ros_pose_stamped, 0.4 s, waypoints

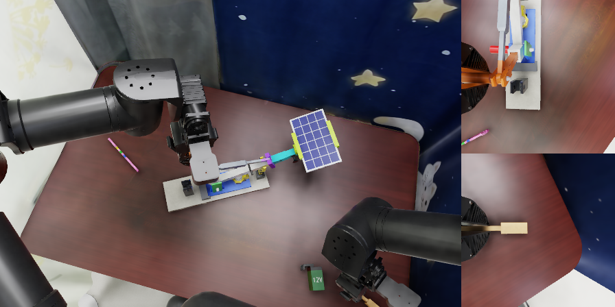R 227 -289 17, -17 -34 -92, -89 45 0, 5. L 405 174 180, -9 8 -99, -48 87 11, 13. Camera 148 14 969, 35 9 -93, 26 -97 0
right_pose: {position: {x: 0.2270, y: -0.2892, z: 0.0171}, orientation: {x: 0.515, y: -0.835, z: 0.102, w: 0.166}}
right_gripper: {position: 0.0055}
left_pose: {position: {x: 0.4048, y: 0.1743, z: 0.1802}, orientation: {x: 0.249, y: -0.967, z: -0.049, w: 0.035}}
left_gripper: {position: 0.0132}

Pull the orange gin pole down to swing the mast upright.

right_pose: {position: {x: 0.2270, y: -0.2891, z: 0.0172}, orientation: {x: 0.515, y: -0.834, z: 0.102, w: 0.166}}
right_gripper: {position: 0.0000}
left_pose: {position: {x: 0.3999, y: 0.1770, z: 0.1777}, orientation: {x: 0.248, y: -0.967, z: -0.048, w: 0.037}}
left_gripper: {position: 0.0000}
